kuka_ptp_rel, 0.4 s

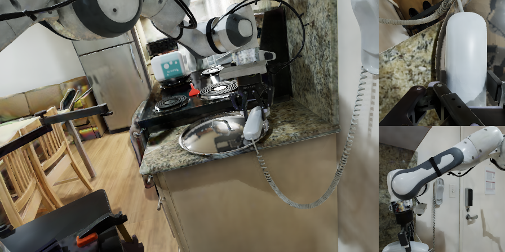R joints 15 64 6 -56 -12 110 -13, 705 207 46, -14 -16 -98, -58 81 -5, 53. Camera 232 -387 385, 35 85 -39, 85 -46 -24

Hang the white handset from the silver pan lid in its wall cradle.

PTP_REL {A1 3.27, A2 -8.73, A3 -3.78, A4 -8.60, A5 -2.83, A6 1.38, A7 10.26}
GRIP(12.4)
